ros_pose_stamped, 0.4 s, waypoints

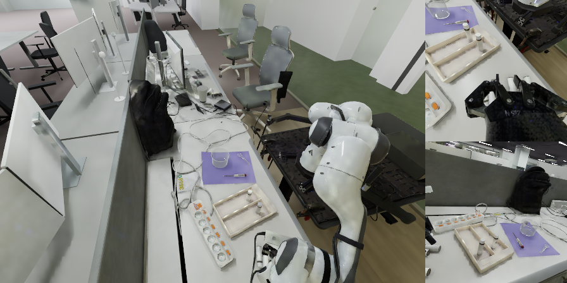R 416 354 88, -40 -56 -73, -84 55 4, 47. Camera 746 550 931, -18 -71 -68, -97 25 -1
pose: {position: {x: 0.4165, y: 0.3536, z: 0.0877}, orientation: {x: 0.448, y: -0.814, z: 0.159, w: 0.334}}
gripper: {position: 0.0469}

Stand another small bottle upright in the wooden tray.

pose: {position: {x: 0.4037, y: 0.4068, z: 0.0806}, orientation: {x: 0.506, y: -0.796, z: 0.177, w: 0.280}}
gripper: {position: 0.0461}
